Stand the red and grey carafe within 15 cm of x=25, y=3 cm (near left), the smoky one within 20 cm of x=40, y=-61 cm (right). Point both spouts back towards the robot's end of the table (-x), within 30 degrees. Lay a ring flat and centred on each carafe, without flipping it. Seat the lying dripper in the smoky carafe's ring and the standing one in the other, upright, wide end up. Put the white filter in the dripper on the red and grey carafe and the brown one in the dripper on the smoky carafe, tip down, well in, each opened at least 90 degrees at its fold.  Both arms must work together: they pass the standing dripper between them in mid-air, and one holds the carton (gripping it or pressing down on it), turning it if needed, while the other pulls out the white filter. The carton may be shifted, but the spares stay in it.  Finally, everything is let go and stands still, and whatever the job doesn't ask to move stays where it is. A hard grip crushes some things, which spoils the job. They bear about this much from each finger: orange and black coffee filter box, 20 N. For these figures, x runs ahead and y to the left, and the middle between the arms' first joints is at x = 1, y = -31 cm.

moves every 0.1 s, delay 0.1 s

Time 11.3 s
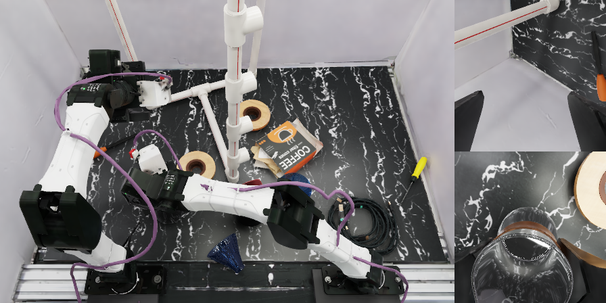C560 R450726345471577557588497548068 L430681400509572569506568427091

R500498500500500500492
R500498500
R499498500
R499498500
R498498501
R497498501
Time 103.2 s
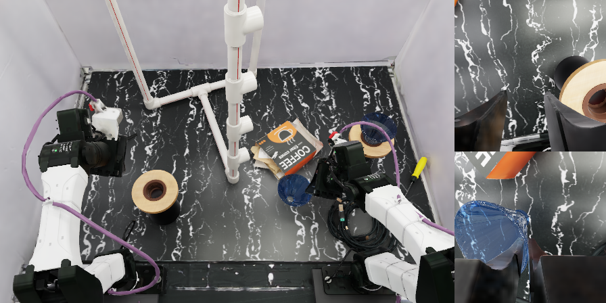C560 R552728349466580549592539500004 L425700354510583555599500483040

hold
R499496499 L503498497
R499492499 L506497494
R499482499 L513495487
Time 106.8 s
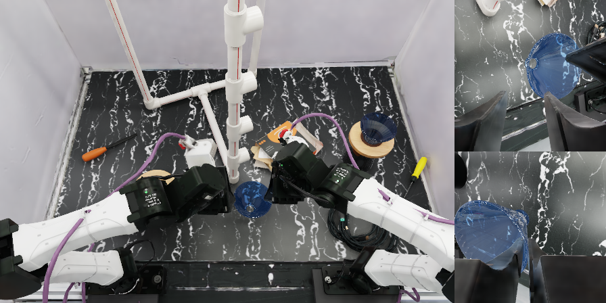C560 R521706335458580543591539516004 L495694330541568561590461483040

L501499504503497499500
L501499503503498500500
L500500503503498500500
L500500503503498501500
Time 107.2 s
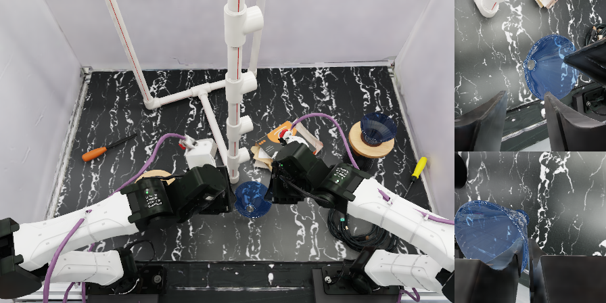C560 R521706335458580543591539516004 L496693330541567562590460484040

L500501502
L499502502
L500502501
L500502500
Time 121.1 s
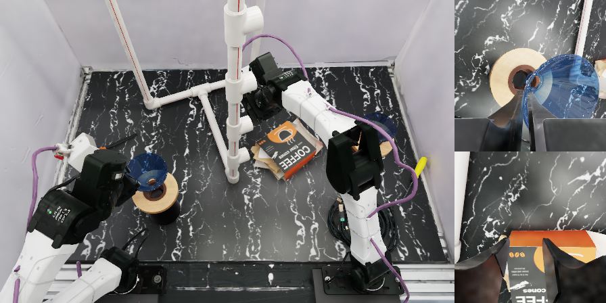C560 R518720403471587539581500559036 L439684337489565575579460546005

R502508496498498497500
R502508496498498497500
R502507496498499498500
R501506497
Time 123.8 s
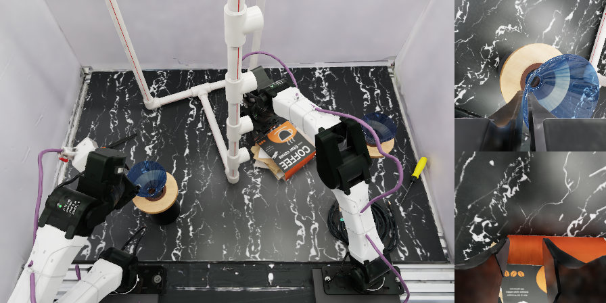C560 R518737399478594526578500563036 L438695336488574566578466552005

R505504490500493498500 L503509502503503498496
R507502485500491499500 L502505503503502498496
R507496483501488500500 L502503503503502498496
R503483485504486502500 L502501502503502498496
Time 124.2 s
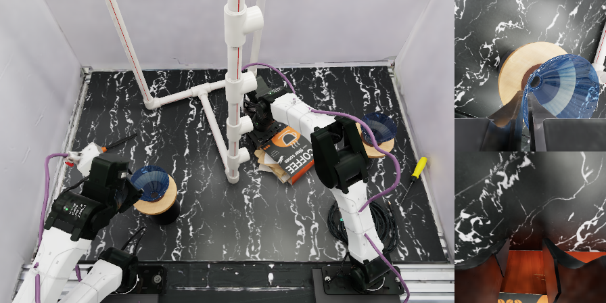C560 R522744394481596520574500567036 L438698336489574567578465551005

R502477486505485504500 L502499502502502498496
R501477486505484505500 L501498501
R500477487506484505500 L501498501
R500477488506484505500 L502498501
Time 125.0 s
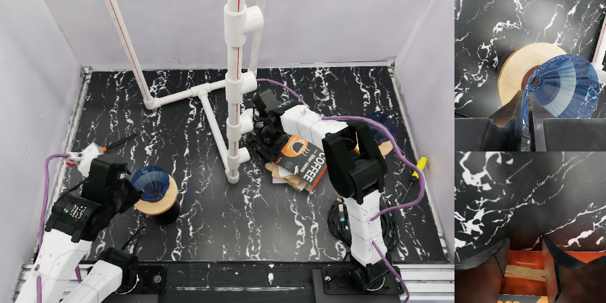C560 R528743381477596515555501583036 L438699336491573568579464550005

R503481489504483505500
R504482490504484505500
R502480493504487506500 L500500500501499500518
R498478497505490506500 L500500500501499500518
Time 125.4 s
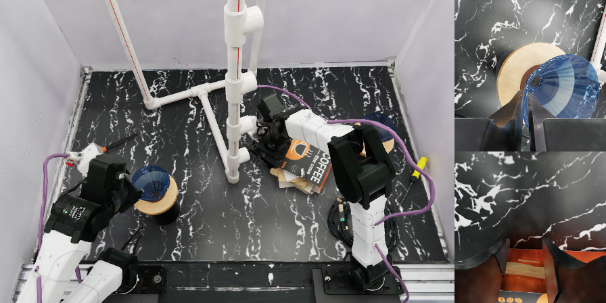C560 R530742376474596511543501590036 L439698337492573568579463549005

R494468504506493508500 L500500500500499500516
R491460506506495510500 L499502499
R491450506506497512500 L498503498
R493442505506498514500 L498503498
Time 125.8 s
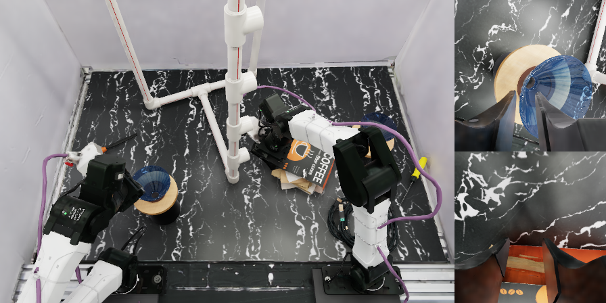C560 R529738376470595512539500592036 L439698337492571570578461549021

R494444505506498513500 L498503498
R494448505506498512500 L498503498
R498461501505498509500 L498502498
R503472496503498506500 L498502497
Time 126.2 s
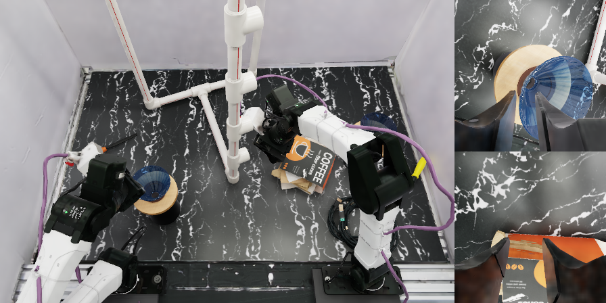C560 R528728377463591516539500592036 L439698337492572569578462549021

R515478487501498503487 L498501498
R525483477500498501487 L499500498
R533487469499498500480
R533487469499498499489
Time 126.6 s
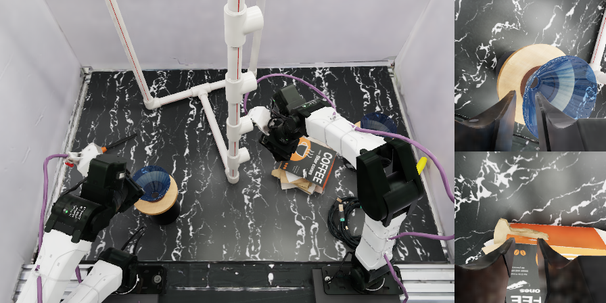C560 R534727372464592516540500592020 L438699337491573568578463550021

R525487477500498500492
R520488481500498500493
R517491484500498500493
R517492484
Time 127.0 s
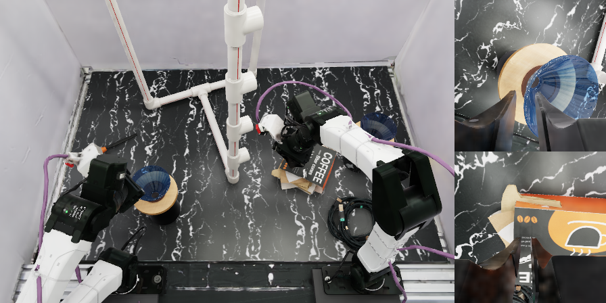C560 R541726366465593515539500592003 L438699337491573568578463550021

R515491486
R513490488501498500500
R510490491
R509491491500498501496
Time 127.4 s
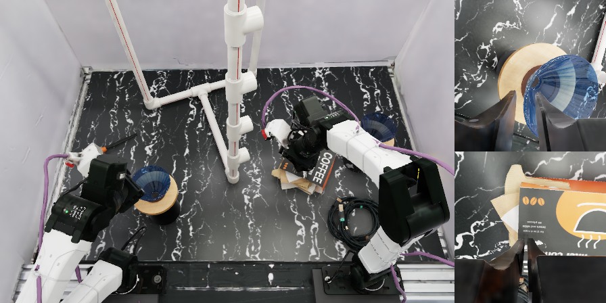C560 R545725363466593514539500592002 L438699337491573568578463550021

R510492491
R511493490500499500500
R509492490
R506491493
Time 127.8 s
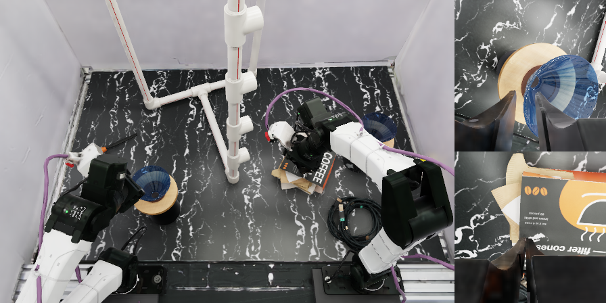C560 R547726361467593514538500592000 L438699337491573568578463550021

R504491495
R504491496
R503492497
R503492497
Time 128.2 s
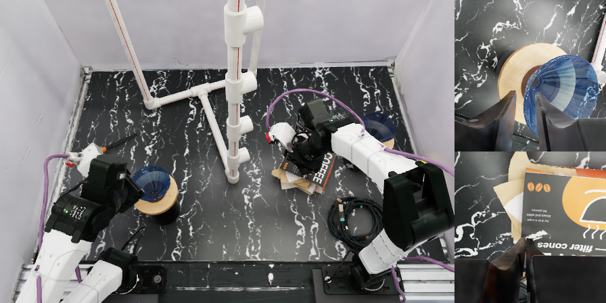C560 R547725361467593514538500593000 L438699337491573568578463550021

R503492497
R501495498
R500498498
hold
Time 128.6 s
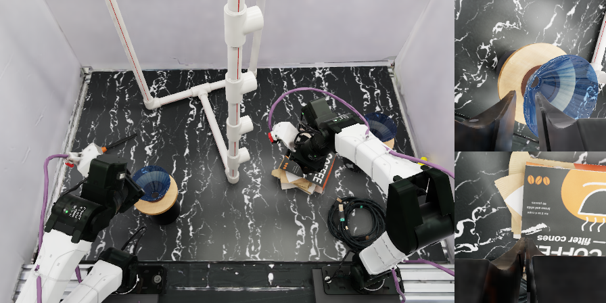C560 R548723360467593515538499593000 L438699337491573568578463550021

hold
R498500500
R498500500
hold
hold
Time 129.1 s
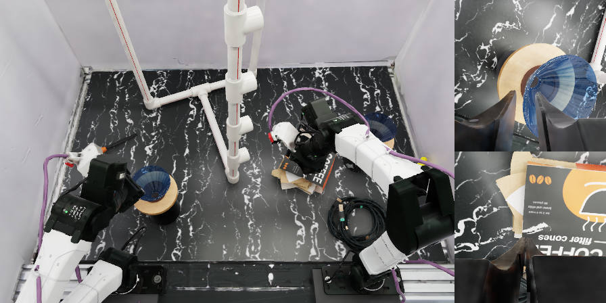C560 R548723360466593514538499593000 L438698337491573568578463550021

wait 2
L500497498
L501495495
L501488489
L501484482
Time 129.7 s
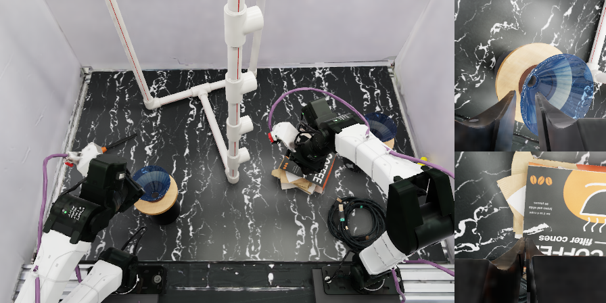C560 R548723360466593514537500593000 L439697336492572569578462549021

L501479478499501502500
L500478476499501504500
L501480481499504508500
L501483488498506512500
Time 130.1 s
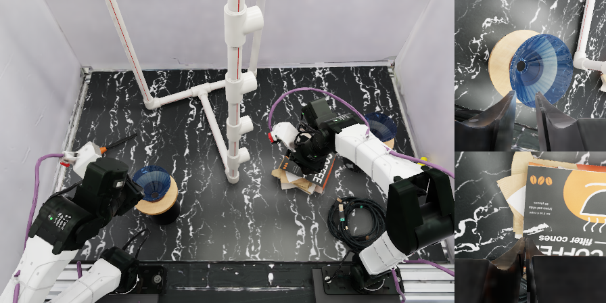C560 R548723360466593514537500593000 L442688331497569572581459542021

L503488499498508517500
L506491507499511520500
L510495511501514521500
L513497512502516522500
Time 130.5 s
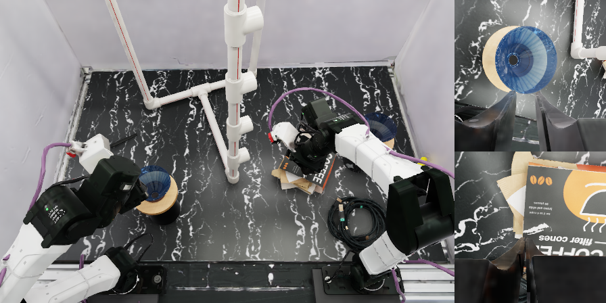C560 R548723360466593514537500593000 L447681331499568573590469530021

L517499513504518523500
L522499516505519522500
L525501518506519522500
L527502518506519521500
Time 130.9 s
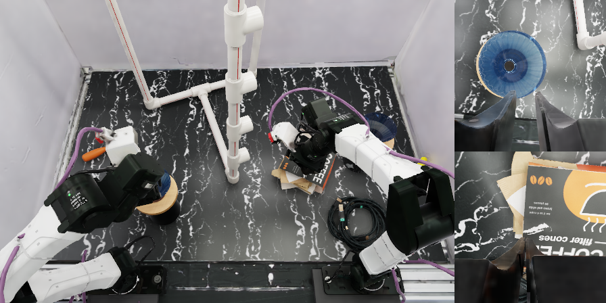C560 R548723360466593514537500593000 L454681334500566575599487511021

L530504517507519521500
L532506516507519521500
L533509515507519521500
L532513515507518522500
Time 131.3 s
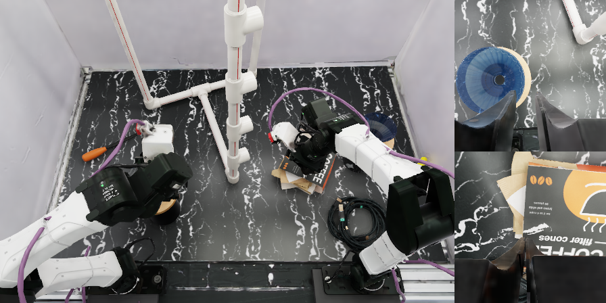C560 R548723360466593514537500593000 L465683338504563577599506491021

L533517514507518522500
L532519512507518523500
L533524510507518524505
L533527509507518525505
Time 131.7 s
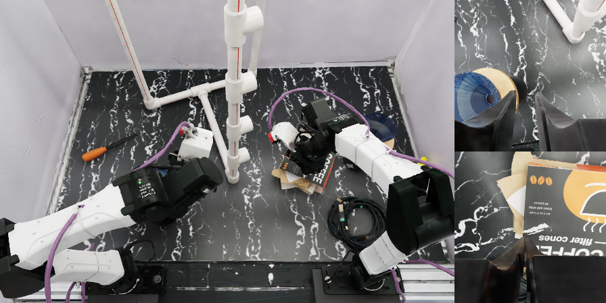C560 R548723360466593514537500593000 L476686340507560580594521475022

L533529509507518524500
L532529508507518524500
L532528507507518523500
L533529506508518524500
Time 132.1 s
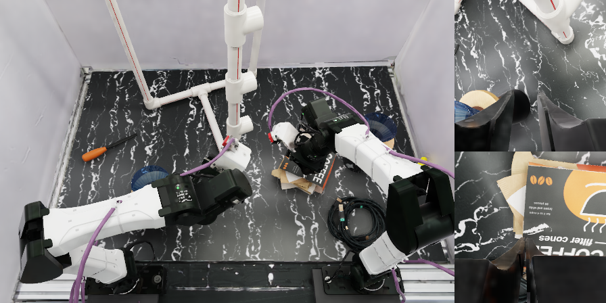C560 R548723360466593514537500593000 L489693342511557581580543458026

L532530505508518524500
L532531505508518524500
L531532504508518524500
L531531504508518523500
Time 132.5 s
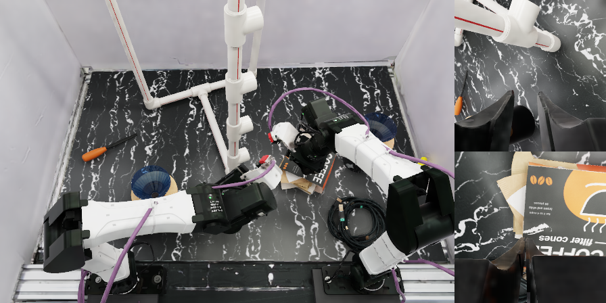C560 R548723360466593514537500593000 L501701342516555582561560448026

L531532503509518523500
L530532502509519523500
L530533502509519524500
L530533501509519524500
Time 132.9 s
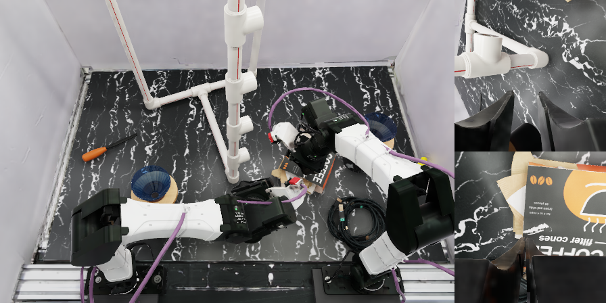C560 R548723360466593514537500593000 L512708342520553582541572443026

L530533501509518523500
L531531501509518523500
L532528501509519521500
L534525501509519520500
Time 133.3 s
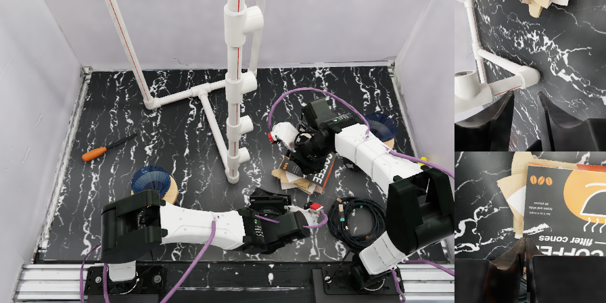C560 R548723360466593514537500593000 L521719341524553581513581443026

L534521504509518517500
L533519506508516514500
L524512506506511510500
L519511509504508507500
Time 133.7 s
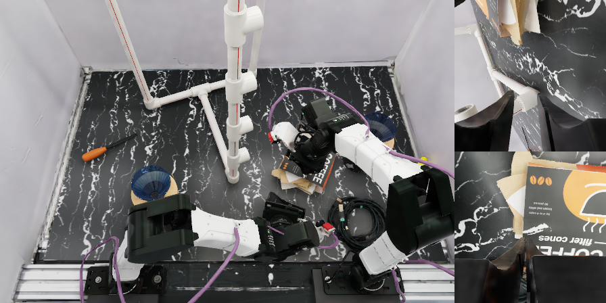C560 R548723360466593514537500593000 L531728341528552581487586450026

L516509511503506505500
L514510512502505503500
L509510509501504503500
L505510511500503502500
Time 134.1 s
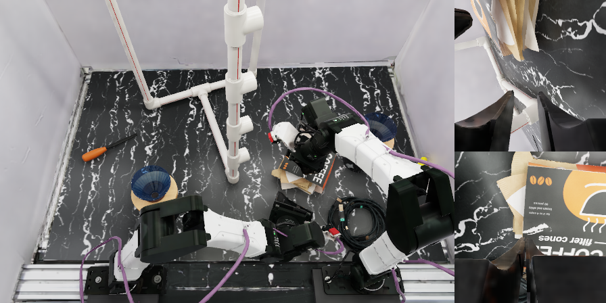C560 R548723360466593514537500593000 L535729342530550581482587453026

L504509513
L504509515
L503511515
L503510512
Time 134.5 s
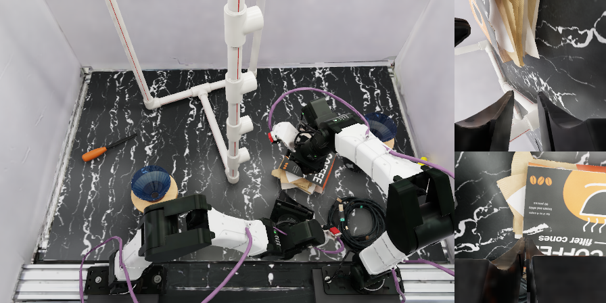C560 R548723360466593514537500593000 L536731345531550581481587454026

L503509511
L503509511
L503508510
L501507509
